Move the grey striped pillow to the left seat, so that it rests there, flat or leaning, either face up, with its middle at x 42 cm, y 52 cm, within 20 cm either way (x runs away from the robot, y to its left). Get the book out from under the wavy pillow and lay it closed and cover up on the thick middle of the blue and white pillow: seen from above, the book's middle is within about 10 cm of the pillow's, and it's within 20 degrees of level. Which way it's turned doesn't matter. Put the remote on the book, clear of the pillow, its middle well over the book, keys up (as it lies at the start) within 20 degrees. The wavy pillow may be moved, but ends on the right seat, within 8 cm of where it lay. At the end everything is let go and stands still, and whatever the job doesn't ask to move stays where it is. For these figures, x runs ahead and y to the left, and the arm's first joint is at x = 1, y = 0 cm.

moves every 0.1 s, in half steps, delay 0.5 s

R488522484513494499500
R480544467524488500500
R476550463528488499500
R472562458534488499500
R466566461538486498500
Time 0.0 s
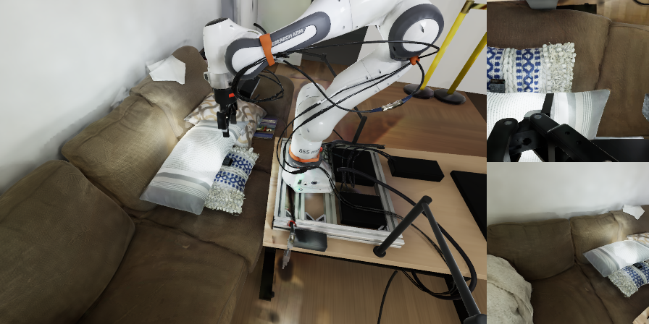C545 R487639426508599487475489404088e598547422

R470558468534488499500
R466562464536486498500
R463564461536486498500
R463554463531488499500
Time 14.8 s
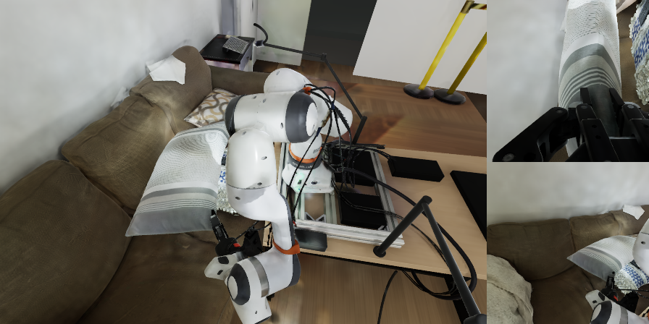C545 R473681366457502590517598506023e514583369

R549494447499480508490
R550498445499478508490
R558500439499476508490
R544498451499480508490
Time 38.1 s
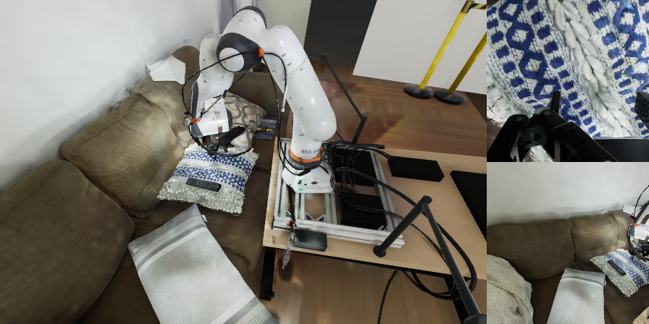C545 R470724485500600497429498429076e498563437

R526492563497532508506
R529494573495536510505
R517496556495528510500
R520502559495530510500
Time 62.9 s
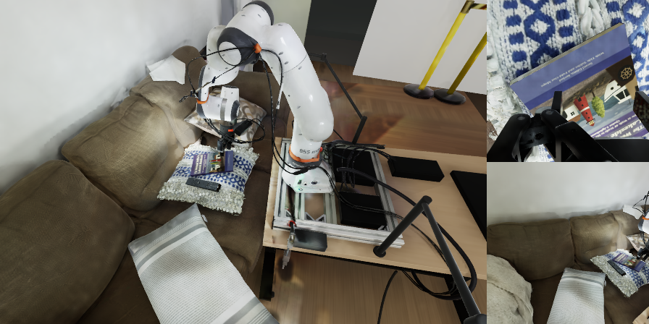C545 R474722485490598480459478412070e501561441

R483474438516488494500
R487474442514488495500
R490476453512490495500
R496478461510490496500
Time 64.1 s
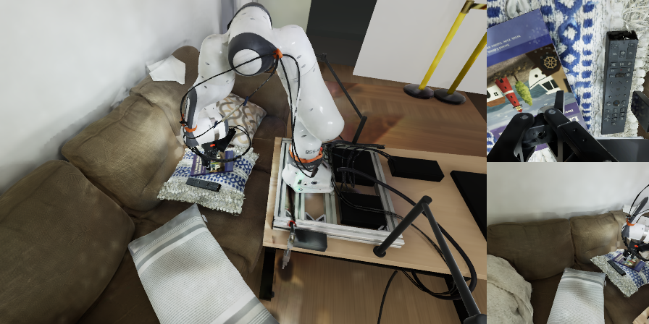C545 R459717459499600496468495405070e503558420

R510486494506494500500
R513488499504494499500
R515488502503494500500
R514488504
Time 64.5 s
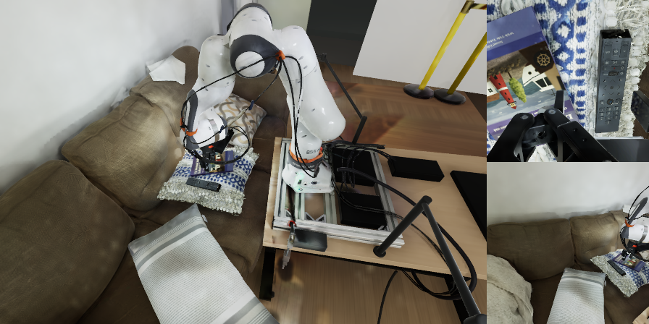C545 R458717457499600497468497405070e504558418

R515488502
R513490499
R509490498
R503492497
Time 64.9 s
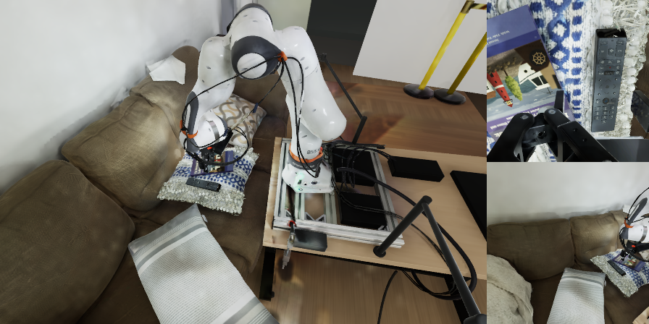C545 R457716456500600499469499405070e504557417

R500496497
hold
hold
R498504501
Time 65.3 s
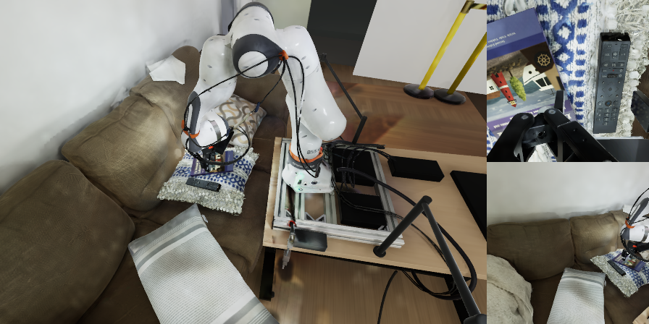C545 R459715456500600500471500404070e505557417

R498504501
R498504501
R498504501
R498504501
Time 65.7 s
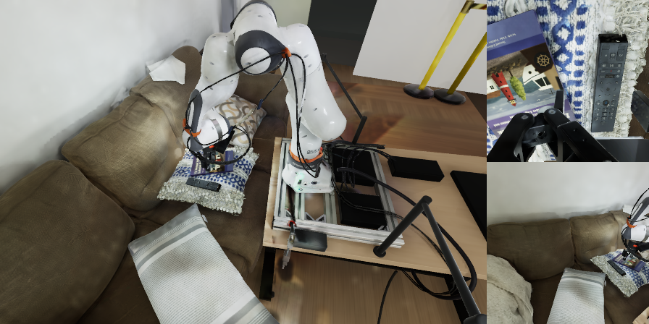C545 R459714456499600499471499404070e506555418

R498504501
R497504503
R497504503
R497504503
R497504503
R497504503
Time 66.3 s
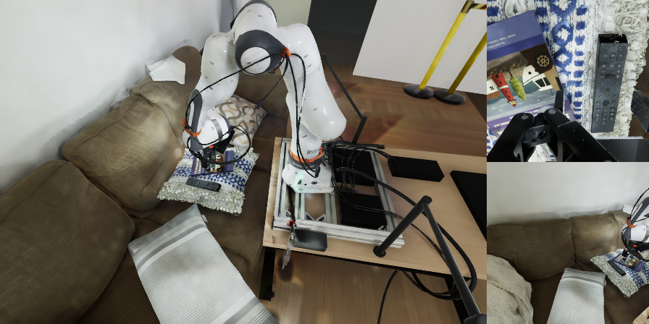C545 R459714456499600499471499404070e506555418

R497502503
R496502501
hold
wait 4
R489526491500500500495
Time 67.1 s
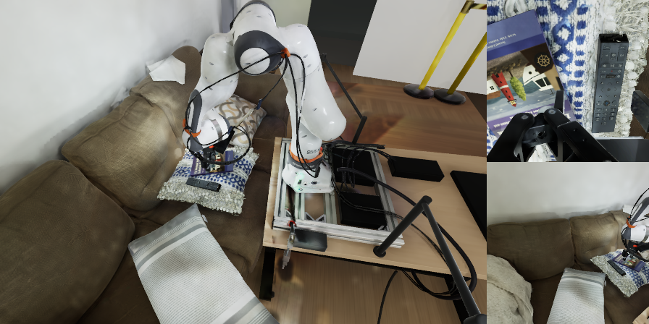C545 R459715456499600500471499404070e506556418

R477552480500500500495
R474560480
R469576482
R464584483502496499500
R465576488
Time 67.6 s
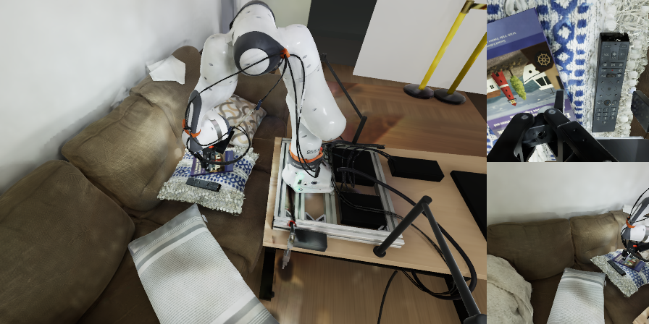C545 R459715456500600500471499404069e504557417

R468580491
R469582492501494502500
R476582497
R483580502
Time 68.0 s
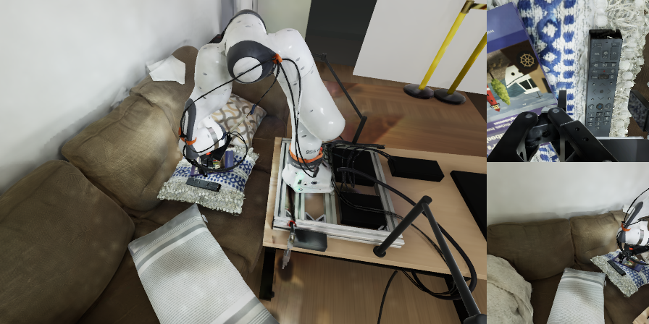C545 R455724451500600499470499405065e499563416

R490558506500496503460
R494536508500496503460
R492514507500496503460
R493502504500496503460
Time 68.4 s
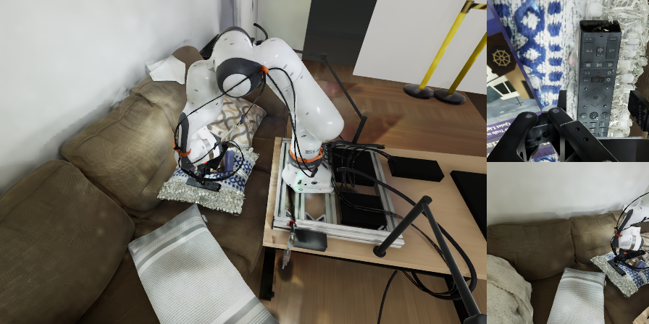C545 R451735449501600500471500404065e491572416

R494498505501498504460
R497498505501498504460
R497498505500498503460
R498500504
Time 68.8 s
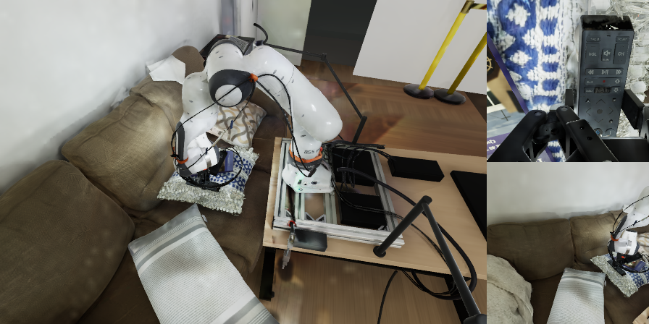C545 R450742449501600499471500404046e487579417

hold
hold
hold
R503462503
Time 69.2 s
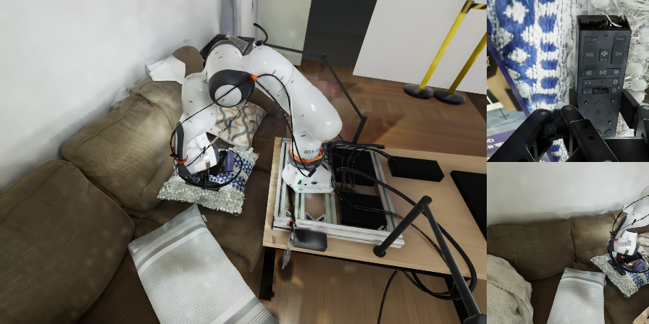C545 R450742449500600500472500404046e487579418

R502424506
R512404532502492499490
R525392547497488497490
R541416559493484492490
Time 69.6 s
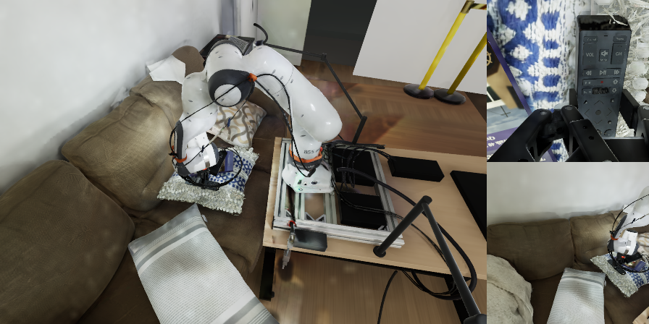C545 R450742450500600499472499404046e487579418

R551442567492482491490
R551466559492482491490
R550482563492480491490
R547488565492478491490
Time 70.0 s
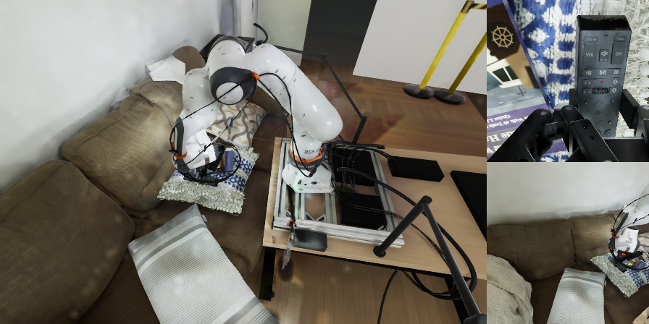C545 R448735456498600503476502403046e489575418

R540488558491480492490
R538494562491478492490
R534500566491476492490
R525500553492478494490
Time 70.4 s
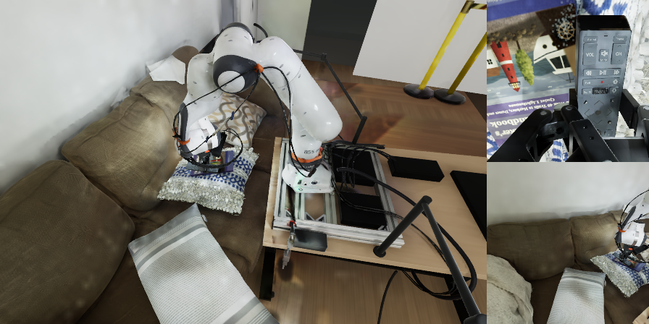C545 R452729468500600502485502401046e492570423

R516524537495486494490
R510546518496492495490
R504556499496496495490
R501556492
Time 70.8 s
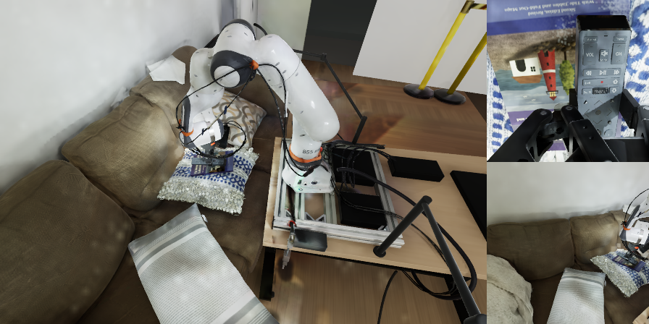C545 R458729480503600501496501400046e491570430

R498538494
R496520498
R494508500500500500524
R496504498500500500524
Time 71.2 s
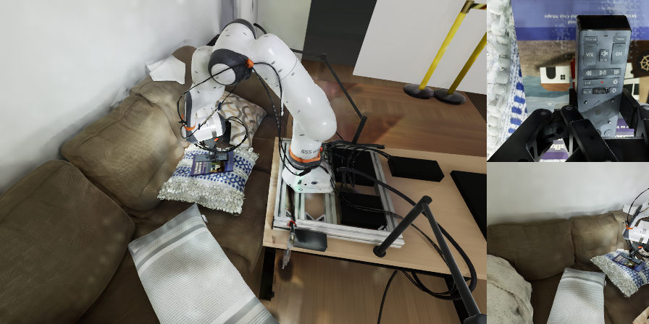C545 R460733485504600499501499400046e490573435

R496504498500500500525
R497504497500500500518
R500504497499500498510
hold
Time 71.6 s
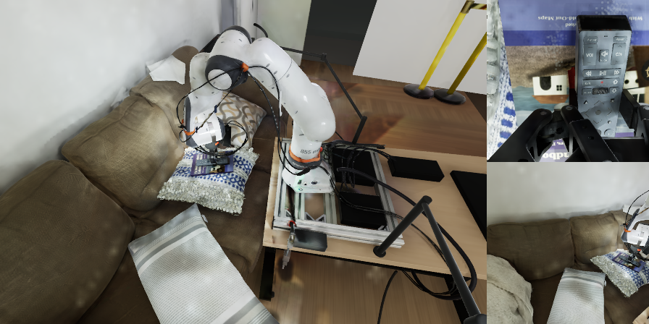C545 R461737485505600499502499400046e488577437

hold
hold
hold
hold
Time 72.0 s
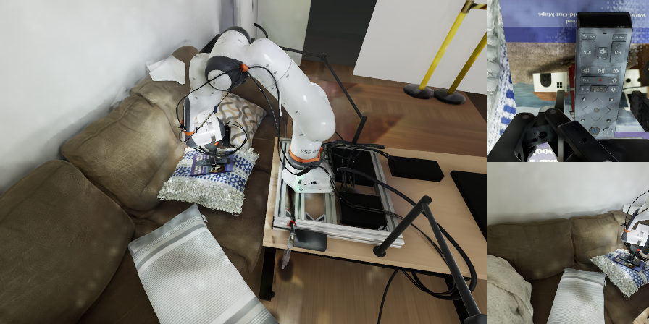C545 R460738485505600499502499400070e488577437

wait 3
R503458497500502500506
R507418496500502500506
R510378494500502500511
R517352486497502500506
R521342476496502501510
R527340471496502501505
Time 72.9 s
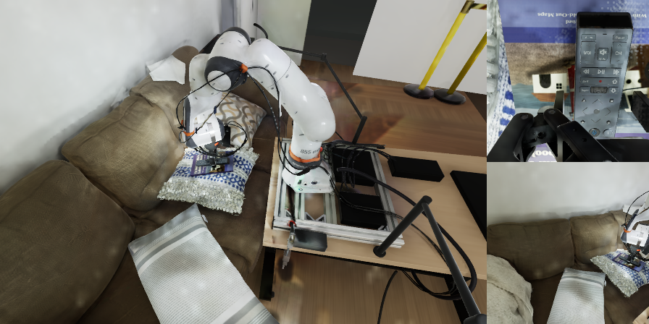C545 R460738485505600499502499400071e488576436

R528384468496504501505
R526430466496504501500
R523468469
R521488479
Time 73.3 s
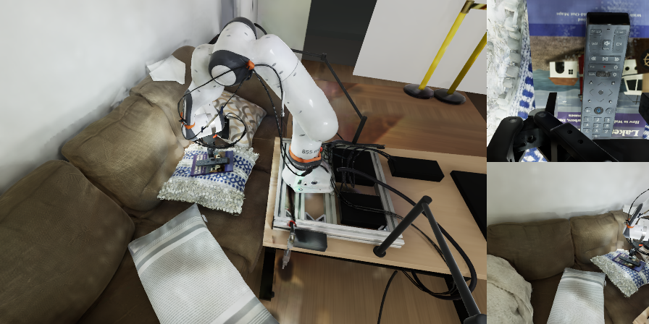C545 R459722488505600501503500400083e494567432

R515494487
R512492489
R506490492
R502490493
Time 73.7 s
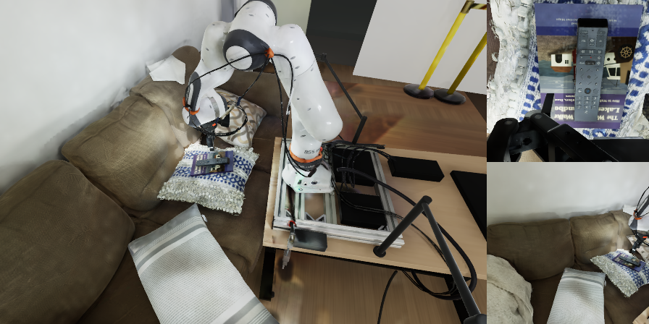C545 R460709486504600499503499400088e504557428

R499492496
R499496498
hold
hold
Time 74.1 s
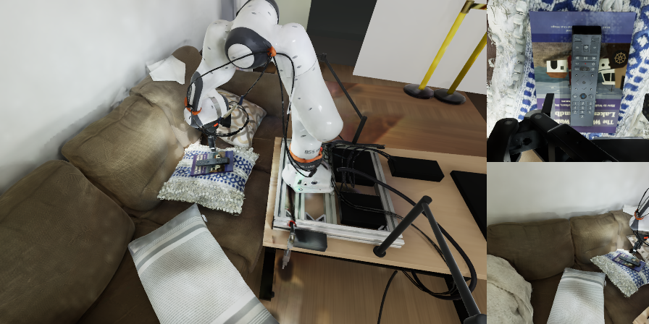C545 R462709485506600499502499400088e505556428

hold
hold
hold
hold
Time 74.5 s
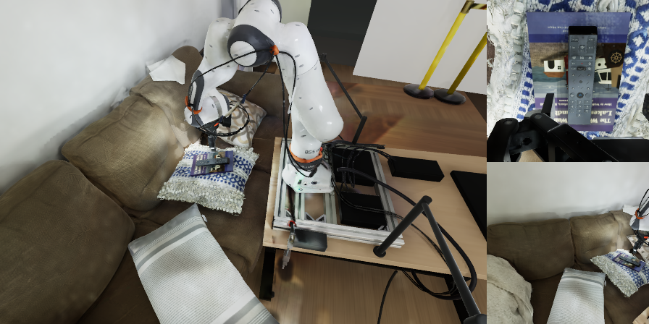C545 R462708484505600498501498400088e506555428

hold
hold
hold
hold
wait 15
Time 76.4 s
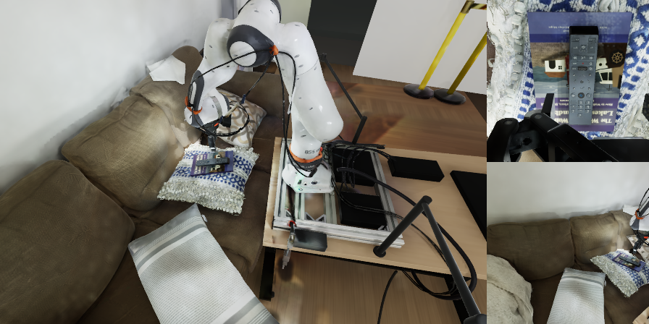C545 R462708484505600499502499400088e506555428

done
